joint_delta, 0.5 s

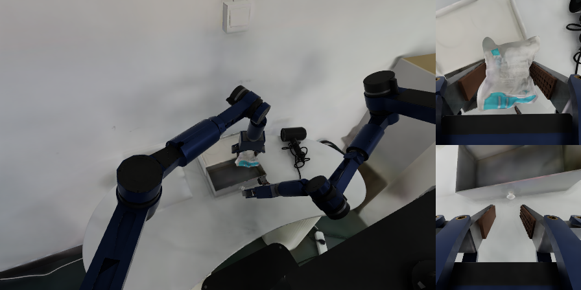R joints -24 74 -113 -157 -81 -54, 364 -60 61, 56 19 -81, -5 -96 -26, 40. L joints -12 104 -33 87 -67 137, 489 -110 138, 32 -15 -93, -40 -92 1, 66. Camera 18 237 799, 62 -29 -73, -42 -91 0

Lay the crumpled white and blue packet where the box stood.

R500500500500500500502 L547332421483517565495
